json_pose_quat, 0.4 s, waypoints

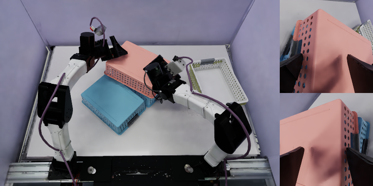R 411 -88 198, 88 -17 -45, -43 -70 -57, 84. L 529 96 200, 65 -66 -37, -34 -69 64, 85. Camera -156 8 963, 51 -1 -86, -2 -100 1
{"right": {"position": [0.411, -0.088, 0.198], "rotation": [0.130, -0.770, 0.362, -0.509], "gripper": 0.084}, "left": {"position": [0.529, 0.096, 0.200], "rotation": [0.393, 0.828, -0.014, 0.400], "gripper": 0.085}}

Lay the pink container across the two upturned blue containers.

{"right": {"position": [0.412, -0.061, 0.226], "rotation": [0.243, -0.797, 0.262, -0.488], "gripper": 0.083}, "left": {"position": [0.462, 0.111, 0.231], "rotation": [0.373, 0.804, 0.093, 0.453]}}
